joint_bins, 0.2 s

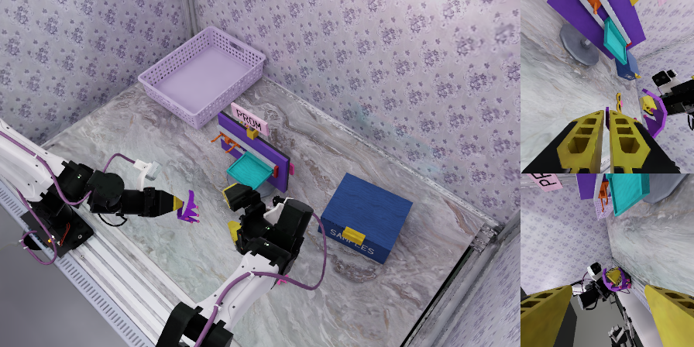R joints 12 74 44 -16 -67 55, 250 -97 196, 9 95 -29, -18 -27 -95, 92. L joints -69 64 24 13 -29 -73, 198 34 137, 74 -53 -41, -2 -63 78, 4. Camera -68 -481 1057, 42 38 -82, 67 -74 -1

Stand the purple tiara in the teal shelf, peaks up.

140 113 105 161 133 182 254 125 139 119 159 126 108 0
